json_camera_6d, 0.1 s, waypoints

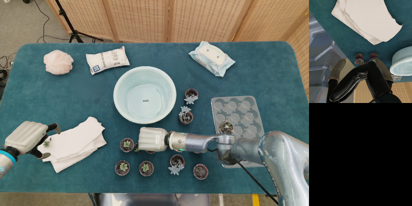R -12 171 802, -1 60 80, -99 -9 5, 71, tips -22 84 129, -36 143 144, -29 81 87, -42 78 75, -55 82 61. L -345 135 689, 53 45 72, 28 -89 36, 66, tips 33 81 127, 49 137 137, 46 76 89, 53 76 66, 69 76 56. Camera 859, -2 -37 -93
{"right": {"position": [-0.012, 0.171, 0.802], "rotation": [-0.100, 0.799, -0.593, -0.995, -0.086, 0.052], "gripper": 0.071, "thumb": [-0.022, 0.084, 0.129], "index": [-0.036, 0.143, 0.144], "middle": [-0.029, 0.081, 0.087], "ring": [-0.042, 0.078, 0.075], "little": [-0.055, 0.082, 0.061]}, "left": {"position": [-0.345, 0.135, 0.689], "rotation": [-0.803, -0.013, 0.596, 0.279, -0.892, 0.356], "gripper": 0.066, "thumb": [0.033, 0.081, 0.127], "index": [0.049, 0.137, 0.137], "middle": [0.046, 0.076, 0.089], "ring": [0.053, 0.076, 0.066], "little": [0.069, 0.076, 0.056]}}

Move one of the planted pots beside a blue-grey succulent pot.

{"right": {"position": [-0.011, 0.172, 0.804], "rotation": [-0.105, 0.796, -0.596, -0.994, -0.090, 0.055], "gripper": 0.038, "thumb": [-0.021, 0.090, 0.124], "index": [-0.036, 0.133, 0.143], "middle": [-0.029, 0.081, 0.087], "ring": [-0.042, 0.078, 0.075], "little": [-0.055, 0.082, 0.061]}, "left": {"position": [-0.345, 0.135, 0.689], "rotation": [-0.807, -0.016, 0.590, 0.277, -0.893, 0.355], "gripper": 0.073, "thumb": [0.032, 0.082, 0.126], "index": [0.049, 0.136, 0.137], "middle": [0.046, 0.076, 0.089], "ring": [0.053, 0.076, 0.066], "little": [0.069, 0.076, 0.056]}}
